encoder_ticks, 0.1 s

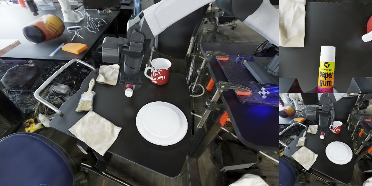R joints 9 154 124 -52 24 91, 533 57 56, 19 -38 -91, -98 -14 -15, 27. Camera 443 458 438, 8 -71 -70, -99 -11 0
2151,3797,3455,1460,2316,3087,27

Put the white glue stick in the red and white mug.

2139,3704,3451,1448,2214,3109,15
